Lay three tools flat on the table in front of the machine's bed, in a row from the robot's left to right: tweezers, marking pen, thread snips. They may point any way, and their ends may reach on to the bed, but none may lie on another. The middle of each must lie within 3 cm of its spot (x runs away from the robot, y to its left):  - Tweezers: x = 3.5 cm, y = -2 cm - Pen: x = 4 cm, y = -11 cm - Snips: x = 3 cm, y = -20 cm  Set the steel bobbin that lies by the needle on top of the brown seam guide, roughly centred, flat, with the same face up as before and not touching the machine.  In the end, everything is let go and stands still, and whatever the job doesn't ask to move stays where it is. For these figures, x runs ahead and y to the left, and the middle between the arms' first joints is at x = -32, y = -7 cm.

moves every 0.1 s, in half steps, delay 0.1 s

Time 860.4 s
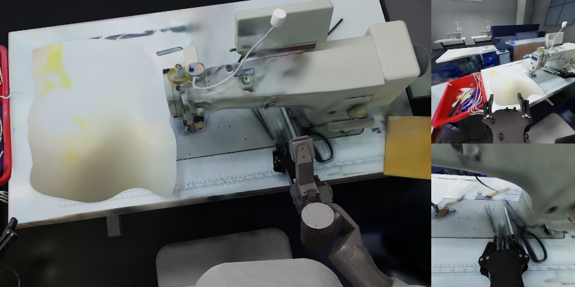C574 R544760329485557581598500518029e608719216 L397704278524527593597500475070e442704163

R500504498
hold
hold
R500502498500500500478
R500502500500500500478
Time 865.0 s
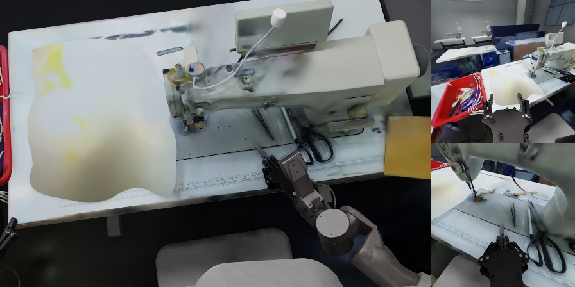C574 R533761318456556570585500553018e622709221 L397704278524527593597500475070e442704163

R500486500500500500524
R500474502500500500506
R500468504
R502478504
R500490502
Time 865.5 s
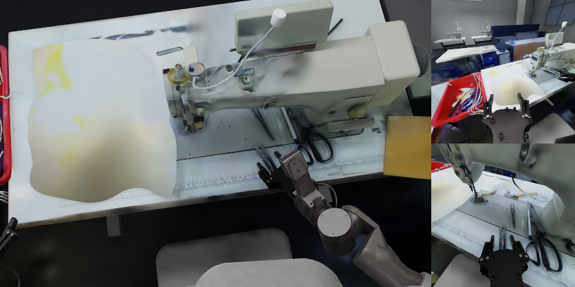C574 R532758318456557569584500554045e623708221 L397704278524527593597500475070e442704163

R500496502
R500496504
R500494504
R500494504
R500496502
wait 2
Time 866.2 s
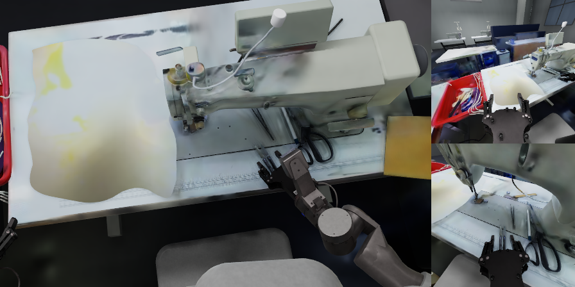C574 R532757318456557570584500554045e622708221 L397704278524527593597500475070e442704163

R527498540500514500500e486516501
R580498607500542500500e455544506
R597496620502550500500e445552510
R553494566502526502500e467530505
R511498517500506502500
hold
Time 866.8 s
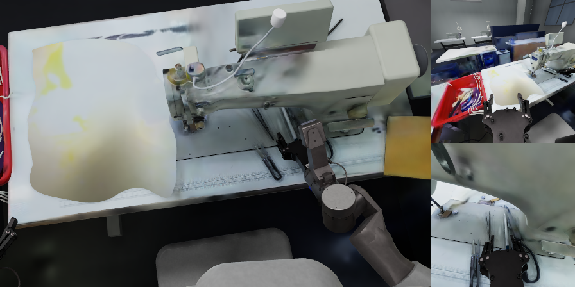C574 R546756336473556578595500532045e616715222 L397704278524527593597500475070e442704163

hold
hold
hold
R504502506500500500477
R505502512500500500477
R507500515500500500484
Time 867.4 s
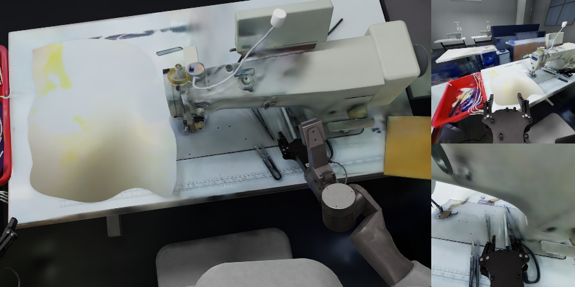C574 R546756336473557578595500532031e615715222 L397704278524527593597500475070e442704163

R505500514
R505502512
R505502510
R505502510
R504504506
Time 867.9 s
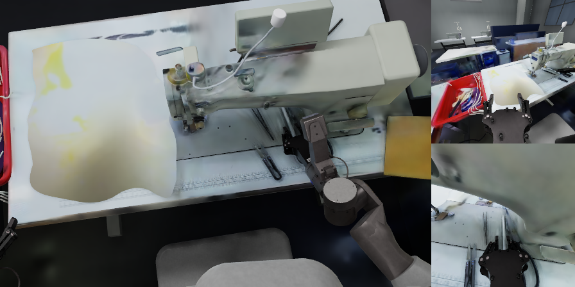C574 R547757339473557578595500532022e615716224 L397704278524527593597500475070e442704163

R502506504
R502508502
R500510502
R500510500
R498510500
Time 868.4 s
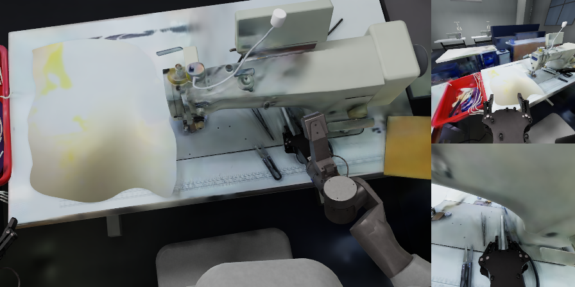C574 R548759340474557578595500532022e615716225 L397704278524527593597500475070e442704163

R498510500
R498510500
R498508500
R498508498
R498506498
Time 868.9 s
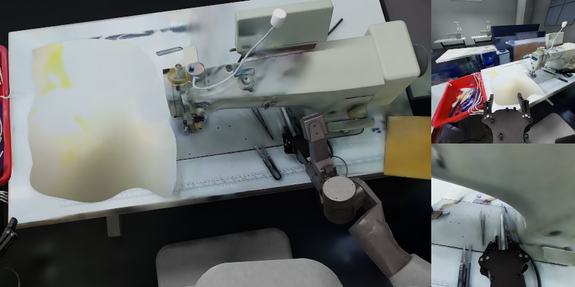C574 R548761340474556578595500532022e615716225 L397704278524527593597500475070e442704163

R498504498
R496502498
R496502498
hold
hold
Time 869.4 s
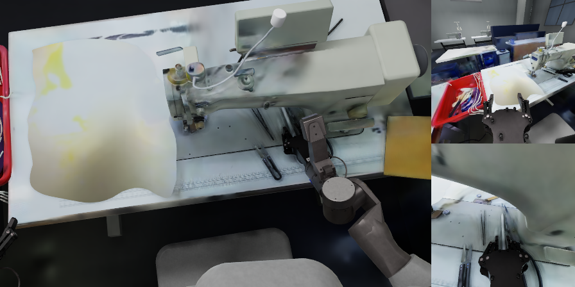C574 R548761340473556578595500532022e615716225 L397704278524527593597500475070e442704163

hold
R500500500500500500478
R500500500500500500478
R500500500500500500489
R500500500500500500492
R500500500500500500492
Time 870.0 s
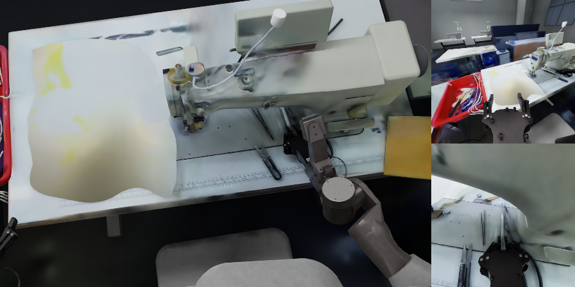C574 R548761340473557578595500532008e615716225 L397704278524527593597500475070e442704163

R500500500500500500492
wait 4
R500488500
R500476500
R502468502
R502466502
R502472502
R502484502
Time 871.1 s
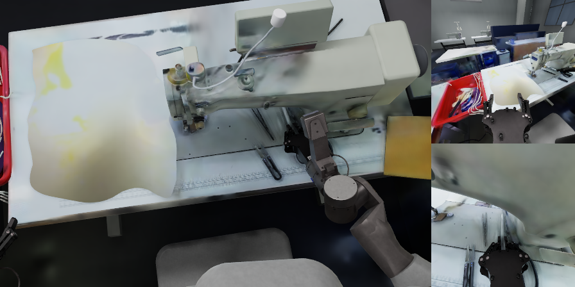C574 R547756340473557578595500532008e615716225 L397704278524527593597500475070e442704163

R504494502
R504498502
R502498500
hold
hold
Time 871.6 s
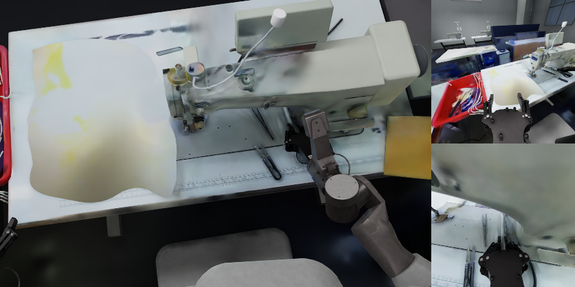C574 R548755340473557578595500532008e615716225 L397704278524527593597500475070e442704163

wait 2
R492500497e500500502
R471500490502496500492e501502510
R440502477502490502492e503502518
R418502465502486502492e504500528
R405504452502482502492e505500535
R402506440500480500492e505498537
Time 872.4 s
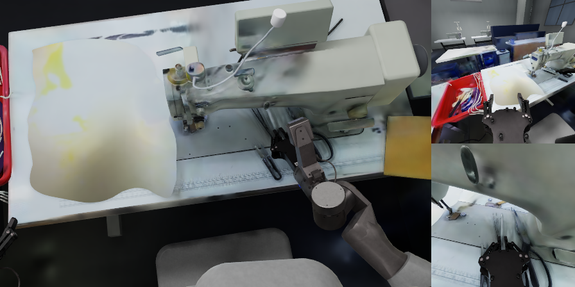C574 R536755335468555577593501538008e616716229 L397704278524527593597500475070e442704163

R407510430500480500492e505498539
R417510427500482500492e507496539
R433514429498484498492e507494537
R447512436498486500492e506494531
R462510449500488500492e504494522
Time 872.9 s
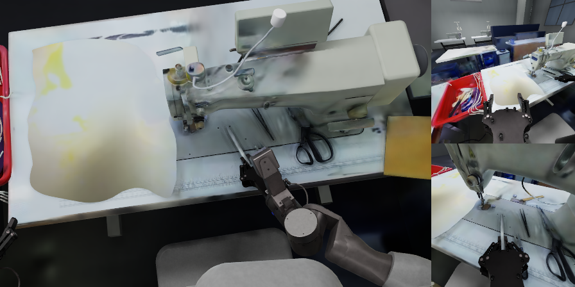C574 R517758318458556572587500550008e617715237 L397704278524527593597500475070e442704163

R479508466500492498492e503496514
R491502487e502498506
R496498498
hold
hold
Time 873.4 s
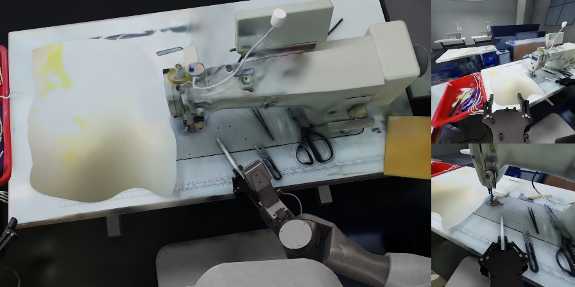C574 R513759313456556570584500554008e618714240 L397704278524527593597500475070e442704163

hold
R498502500
R500506500
R500510500
R500512500
R500508500
R498504498
hold
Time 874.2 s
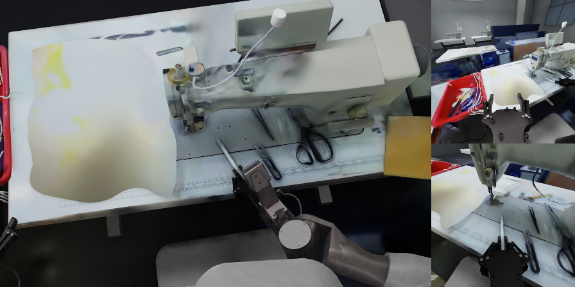C574 R513761313456556570584500554008e618714240 L397704278524527593597500475070e442704163

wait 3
R500502500500500500538
R500500500500500500538
R500488500500500500530
R500476500500500500511
R500470502
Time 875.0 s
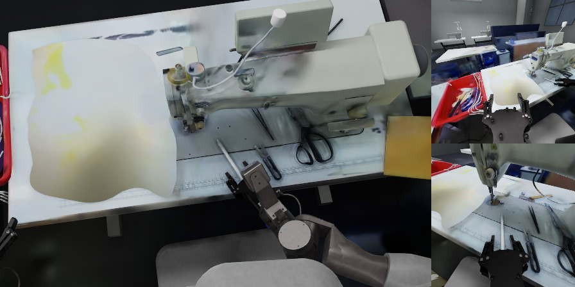C574 R513759312455557569584500554045e618714240 L397704278524527593597500475070e442704163

R502482504
R502492504
R504498502
R504498502
R502498502
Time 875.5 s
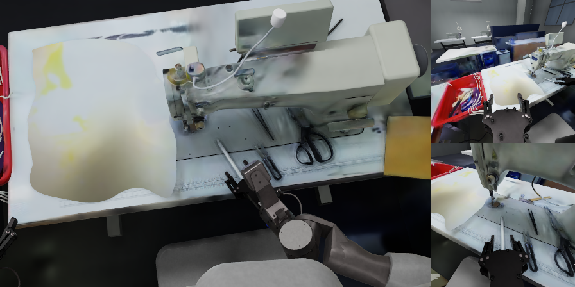C574 R513757312455556570584500554045e618714240 L397704278524527593597500475070e442704163

hold
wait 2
R503498516502502502500e498502498
R514498557506504504500e493508491
R532500603509506507500e485514483
R560502629513510507500e480516476
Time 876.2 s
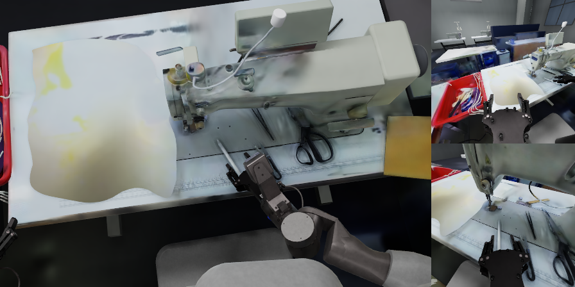C574 R514756320454553571584501554045e617715239 L397704278524527593597500475070e442704163

R582506629512514505500e480516472
R588512605508512503500e482514474
R565510565504508502500e487510483
R534510527e495504492
R508506505
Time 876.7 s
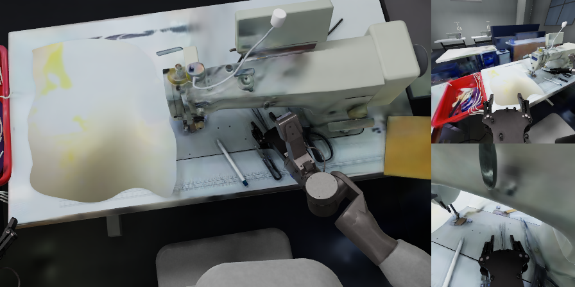C574 R530757345458546578588500547045e613718234 L397704278524527593597500475070e442704163

hold
hold
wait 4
R500504500500500500475
R500506500500500500475
R498508498500500500483
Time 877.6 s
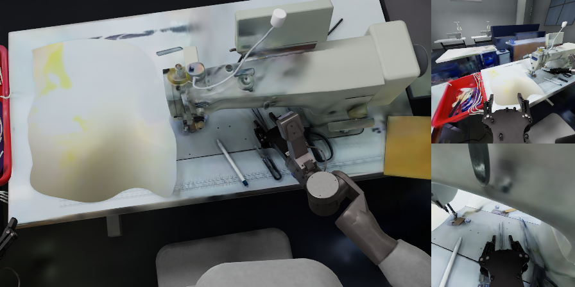C574 R531757345458546579588500547030e613718234 L397704278524527593597500475070e442704163

R498510498
R498512498
R498512498
R498510498
R498510498
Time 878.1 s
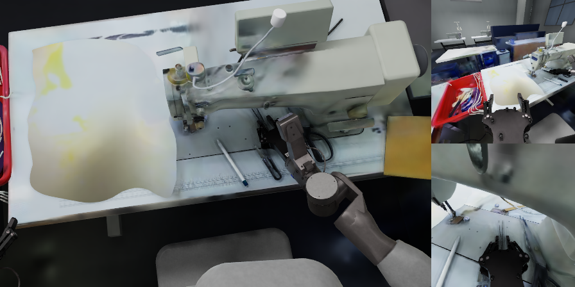C574 R531760345458545579588500547020e613719234 L397704278524527593597500475070e442704163

R498508498
R496506498
R496502498
hold
hold
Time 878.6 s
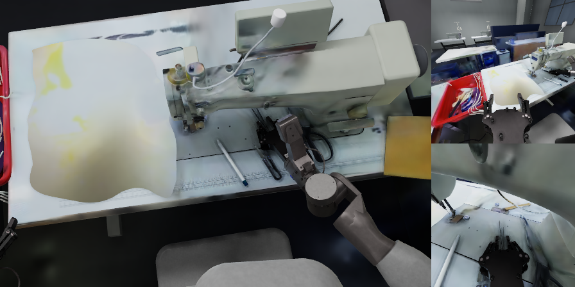C574 R531761344458546579588500547020e612719234 L397704278524527593597500475070e442704163

hold
R500500500500498500479
R500500500500500500479
R502500502500500498490
R500500500500500500494
R500500500500500500494
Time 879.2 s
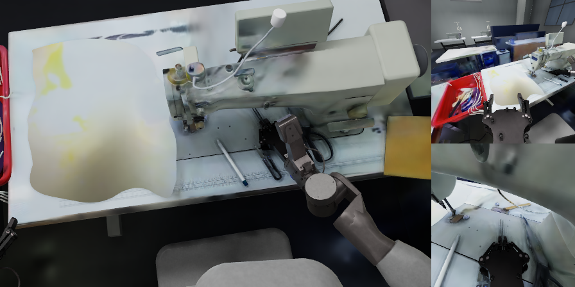C574 R530761344458546578588500547006e613719234 L397704278524527593597500475070e442704163

R500500500500500500494
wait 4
R500488500
R500476500
R502468502
R502468502
